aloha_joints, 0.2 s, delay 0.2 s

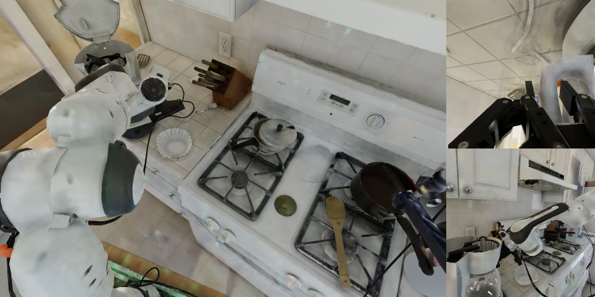R joints 0 21 25 -110 55 171 -83, 709 286 117, 55 50 -67, -74 66 -12, 35. Camera 133 -242 779, 52 19 -83, 35 -94 0
[0.009, 0.362, 0.437, -1.918, 0.967, 2.987, -1.440, 0.40]

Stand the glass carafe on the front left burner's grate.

[0.009, 0.368, 0.436, -1.912, 0.965, 2.987, -1.437, 0.00]
